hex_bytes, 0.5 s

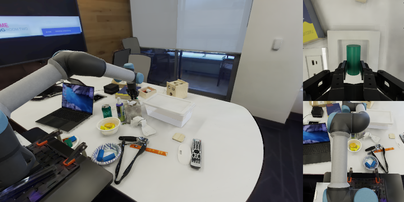R -175 580 1192, 4 100 5, 81 0 -59, 26. Camera 641, -2 45 89, 100 4 0

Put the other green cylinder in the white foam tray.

7F280083D800800800FFC
